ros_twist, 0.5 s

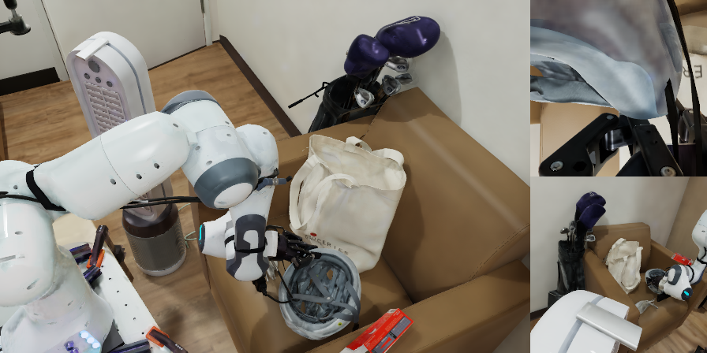R 610 -70 -70, 80 -38 -47, 34 92 -18, 27. Camera 35 -584 1050, 42 54 -73, 79 -61 0

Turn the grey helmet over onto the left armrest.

twist: {linear: {x: -0.121, y: 0.020, z: 0.137}, angular: {x: 0.00, y: 0.00, z: 0.00}}
gripper: {position: 0.000}
